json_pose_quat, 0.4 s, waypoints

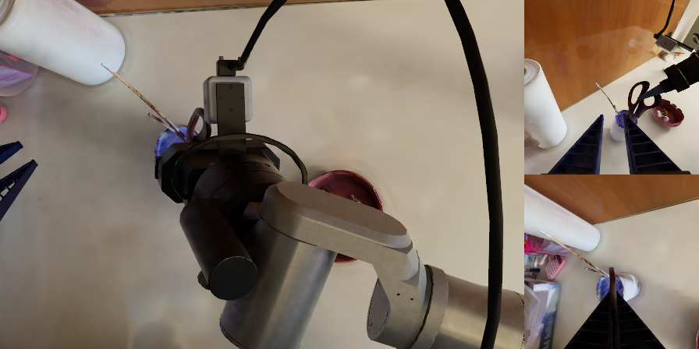R 393 47 168, 49 51 -70, 11 -84 -53, 6. L 364 203 275, 65 -67 -37, -68 -73 13, 27. Camera 303 -200 861, 7 24 -97, 2 -97 -24
{"right": {"position": [0.393, 0.047, 0.168], "rotation": [0.283, -0.923, 0.020, -0.260], "gripper": 0.006}, "left": {"position": [0.364, 0.203, 0.275], "rotation": [0.254, 0.783, -0.269, 0.500], "gripper": 0.027}}

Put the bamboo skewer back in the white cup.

{"right": {"position": [0.394, 0.042, 0.165], "rotation": [0.293, -0.921, 0.021, -0.254], "gripper": 0.000}, "left": {"rotation": [0.255, 0.783, -0.269, 0.500], "gripper": 0.028}}
